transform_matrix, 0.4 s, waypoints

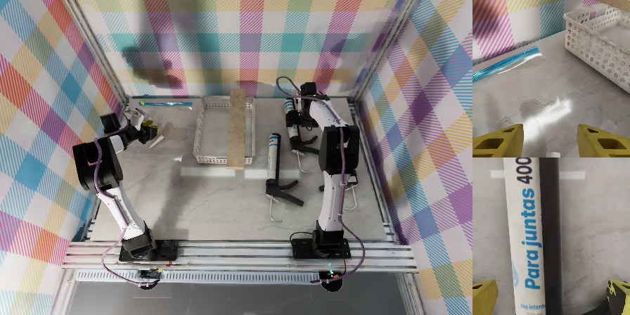R 515 -289 76, 36 -1 -93, -2 -100 0, 77. L 495 339 109, 70 -59 -40, -64 -77 1, 37. Camera -189 -9 980, 51 0 -86, -1 -100 -1
right matrix: 0.933 -0.017 0.358 0.515 -0.016 -1.000 -0.006 -0.289 0.358 0.000 -0.934 0.076; gripper: 0.077
left matrix: 0.315 -0.638 0.702 0.495 -0.250 -0.770 -0.588 0.339 0.915 0.010 -0.402 0.109; gripper: 0.037

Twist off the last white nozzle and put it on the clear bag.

right matrix: 0.934 -0.015 0.356 0.505 -0.015 -1.000 -0.001 -0.288 0.356 -0.005 -0.934 0.097; gripper: 0.078
left matrix: 0.315 -0.639 0.702 0.495 -0.251 -0.769 -0.588 0.339 0.915 0.009 -0.402 0.109; gripper: 0.038
